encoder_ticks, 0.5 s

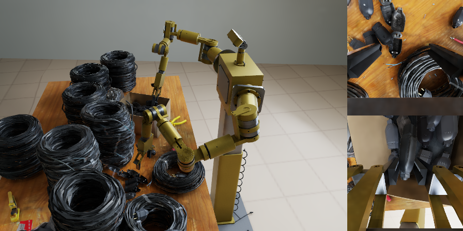R joints 8 44 1 -104 86 78 101, 437 -255 187, 27 25 -93, -40 -85 -35, 26. L joints 14 63 -30 -78 -71 99 -22, 527 280 131, 10 -18 -98, -62 -78 8, 89. Camera 492 1559 1326, -9 -82 -56, -99 11 0
2139,2550,2059,866,3022,2932,3192,26,2206,2765,1711,1159,1236,3170,1792,89

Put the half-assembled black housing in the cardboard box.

2139,2550,2059,866,3022,2932,3192,0,2246,2743,1754,1135,1268,3154,1861,91
